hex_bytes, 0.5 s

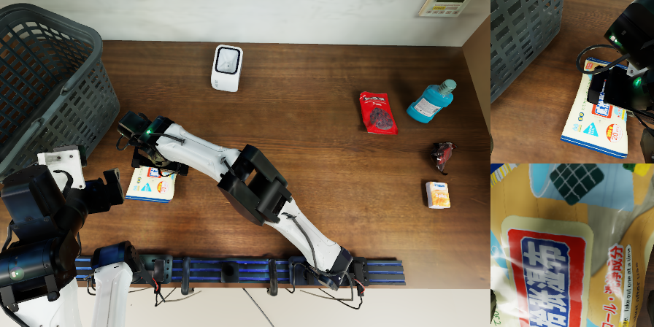R -226 807 310, -22 97 10, 97 23 -9, 96. L -304 587 199, -13 67 73, 98 -1 18, 95. Camera 843, 1 93 37, 100 -1 0

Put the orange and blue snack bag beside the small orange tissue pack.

8028008088067ED80B002800800800800800800000
